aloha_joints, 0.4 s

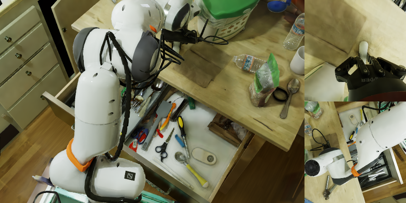R joints 10 32 -14 -98 9 133 -19, 686 -29 13, 6 0 -100, -17 99 -1, 29. Camera -185 -219 1032, 48 17 -86, 33 -94 0
[0.167, 0.564, -0.243, -1.707, 0.165, 2.315, -0.329, 0.33]

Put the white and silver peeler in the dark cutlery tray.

[0.166, 0.506, -0.247, -1.707, 0.157, 2.255, -0.335, 0.01]
